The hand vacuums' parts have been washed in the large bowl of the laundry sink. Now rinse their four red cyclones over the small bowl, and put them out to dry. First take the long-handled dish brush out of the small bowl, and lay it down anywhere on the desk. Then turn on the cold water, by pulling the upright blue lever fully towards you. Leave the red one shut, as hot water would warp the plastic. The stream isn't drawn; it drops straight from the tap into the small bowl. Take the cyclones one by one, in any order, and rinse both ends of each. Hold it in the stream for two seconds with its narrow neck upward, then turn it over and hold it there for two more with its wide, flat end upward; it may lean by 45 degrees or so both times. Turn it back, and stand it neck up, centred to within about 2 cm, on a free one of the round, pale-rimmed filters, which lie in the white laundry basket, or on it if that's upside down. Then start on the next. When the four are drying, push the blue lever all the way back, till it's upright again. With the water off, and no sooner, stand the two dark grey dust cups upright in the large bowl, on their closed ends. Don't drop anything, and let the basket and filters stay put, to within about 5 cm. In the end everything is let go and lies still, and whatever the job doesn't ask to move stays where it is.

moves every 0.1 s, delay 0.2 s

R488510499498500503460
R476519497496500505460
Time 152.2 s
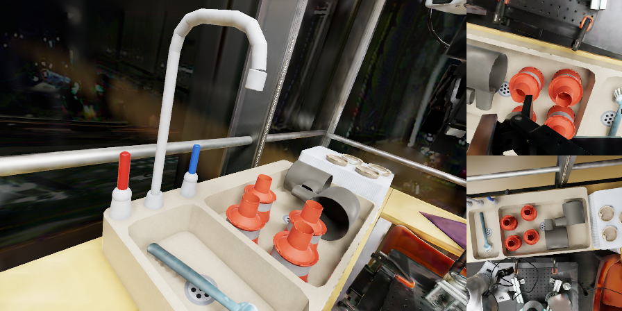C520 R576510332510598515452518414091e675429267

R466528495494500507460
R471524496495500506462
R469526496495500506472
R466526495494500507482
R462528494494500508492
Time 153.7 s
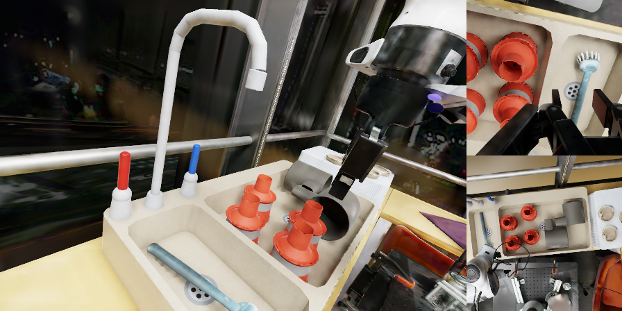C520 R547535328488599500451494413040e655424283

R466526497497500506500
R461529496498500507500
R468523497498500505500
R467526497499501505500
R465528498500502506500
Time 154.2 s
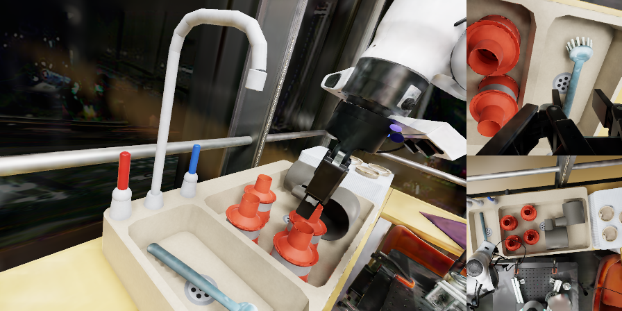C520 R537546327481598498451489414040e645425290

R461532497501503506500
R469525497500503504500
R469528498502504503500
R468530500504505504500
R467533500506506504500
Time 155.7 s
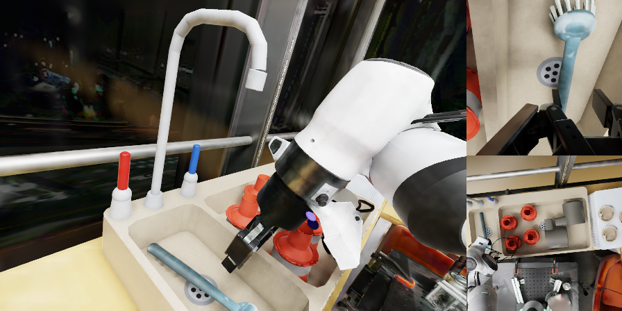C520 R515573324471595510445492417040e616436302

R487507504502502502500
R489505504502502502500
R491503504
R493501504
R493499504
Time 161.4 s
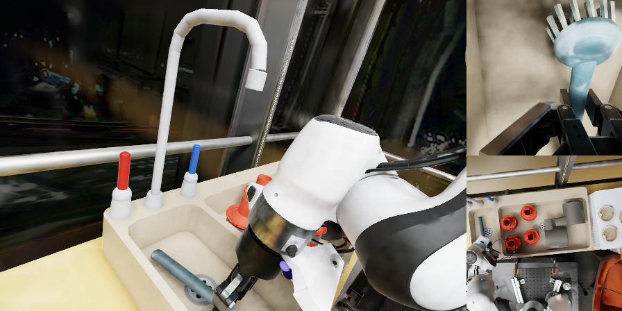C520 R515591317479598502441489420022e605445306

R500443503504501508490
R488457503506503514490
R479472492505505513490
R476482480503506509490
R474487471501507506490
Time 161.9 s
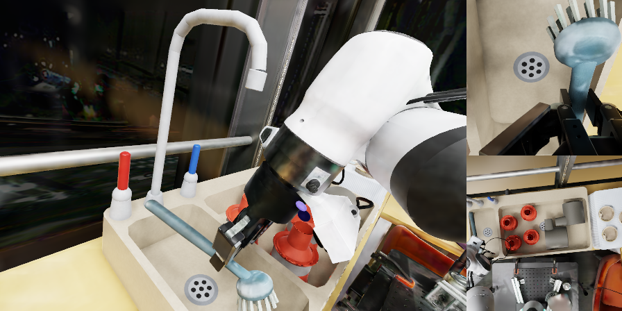C520 R508567318468594506442485420022e616435301

R477489477501506504490
R477493476499506501490
R478497474498506498490
R478501470497507495490
R481501475497506495490
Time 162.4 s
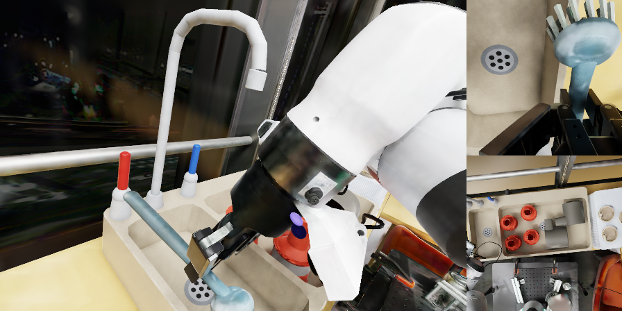C520 R500563306462592508439482423022e614436295

R480508474495508496490
R479515473494509496490
R477521471493511496490
R481518478494509497490
R480523481494509499490
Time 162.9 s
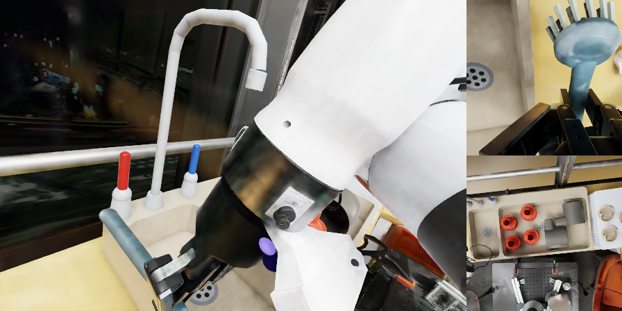C520 R493567294466594505433480429022e608440292

R480529485493510500490
R478533485492512501490
R476539484492512502490
R476542484492512502490
R478537488493510502490
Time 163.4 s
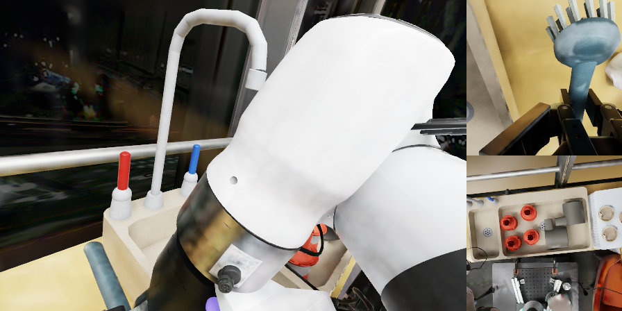C520 R487577286467594501426475438022e600447291

R481534493495508502490
R484529497496506502490
R487524499497505502490
R489517500498505501490
R491513501499504501490
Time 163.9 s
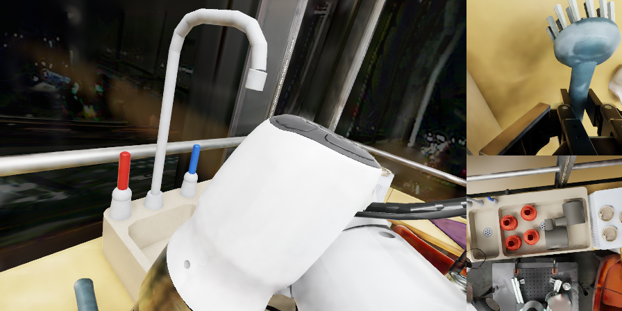C520 R483591282465594498422470445022e591457290

R492510501499503501490
R493508502500503501490
R494508503
R495508503
R495508503
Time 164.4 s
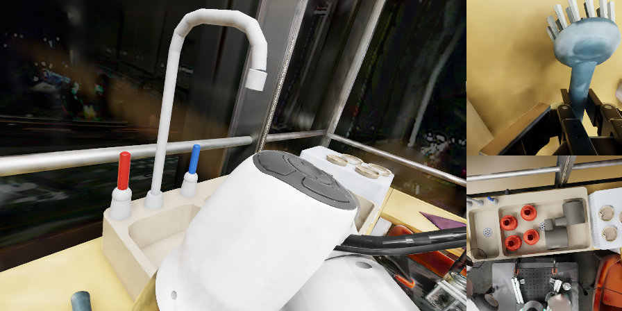C520 R482596282465594498421469446022e588461290

R495508503
R495505504
R494502504
R494500504
R495498504
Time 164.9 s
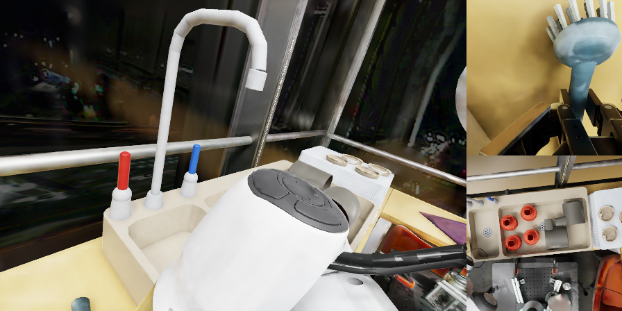C520 R482599281465594498421470446022e587463289

R495498503
R496498503
R496498503
R498499502
hold
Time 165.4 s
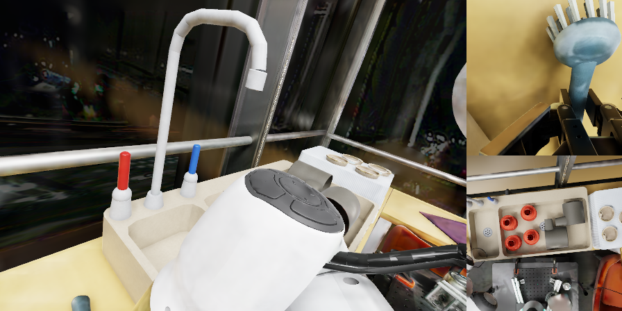C520 R481599282465594498421469448022e587463289

hold
hold
hold
R500500500500500500515
R500500500500500500515
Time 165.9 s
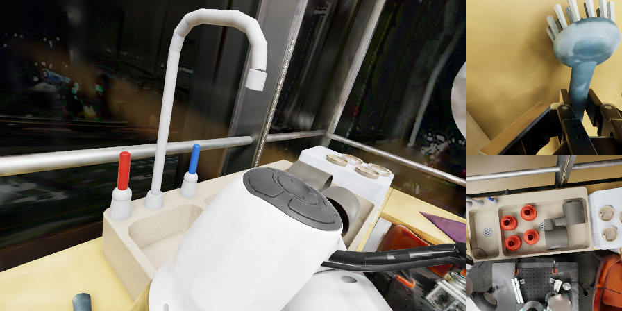C520 R481599282464593498420469448022e587463289

R500500500500500500515
R501500500500500500507
hold
hold
hold
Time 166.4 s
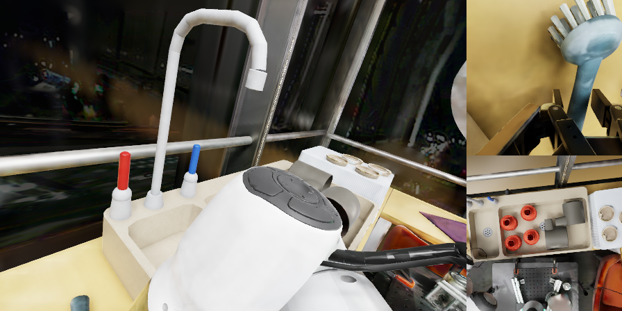C520 R481599282464593498420469448037e587463289

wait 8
R503477500
R505453500
R515433506500501499500
R528422512499503497500
R547429524499507495500
R562440533498510493500
R572456541497512492500
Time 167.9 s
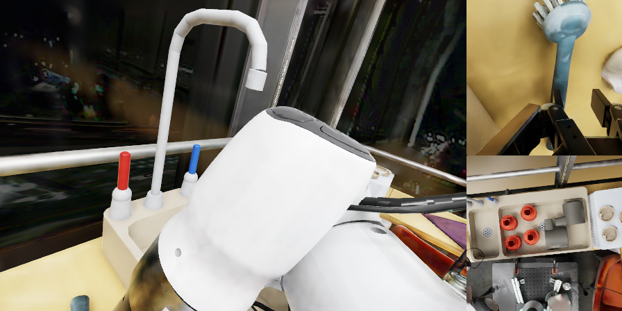C520 R481584284463593500420467450037e593455290

R576467545497514492500
R572474550494516493500
R566476554492518495500
R555478560490520497540
R547479563489520498540
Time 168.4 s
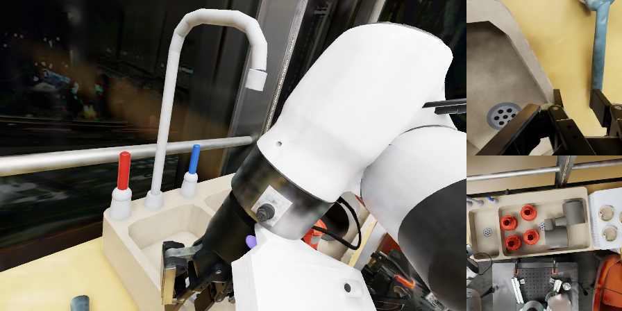C520 R501571302469595502410471467037e610439294

R538481565487520499540
R531482565485520501540
R523484566484521502532
R518485566483521503523
R511486566483521504513
